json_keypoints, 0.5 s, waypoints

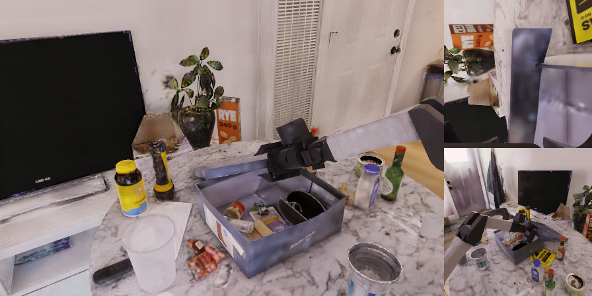R 690 -15 125, 78 -32 -53, -48 22 -85, 58. Camera 181 599 586, 66 -60 -45, -69 -72 -4
{"arm": {"points": [596.1, 23.2, 188.8, 709.1, -24.1, 158.3, 671.5, -6.9, 92.1]}}

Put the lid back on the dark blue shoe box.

{"arm": {"points": [595.1, 27.3, 189.4, 709.7, -16.1, 159.1, 671.4, 0.1, 92.6]}}
